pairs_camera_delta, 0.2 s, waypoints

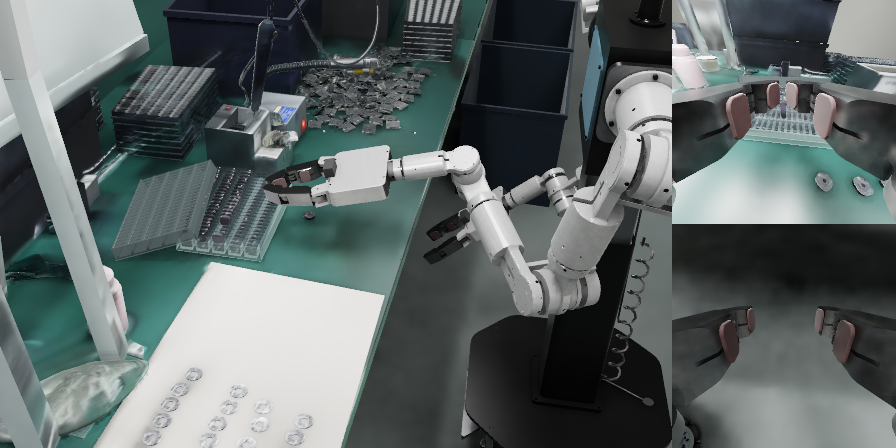R 296 71 2626, -73 46 50, 18 -57 80, 101. L -154 -79 1903, -96 13 25, 12 -60 79, 20. Base. Camera 1165, 0 -81 -58

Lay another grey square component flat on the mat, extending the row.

R: position x=+0 y=+0 z=+1 rotation rx=+0.2 ry=-0.1 rz=-0.2 | L: position x=+21 y=-5 z=+7 grip=-1 | base forward=+0 left=+0 turn_left=+0.0
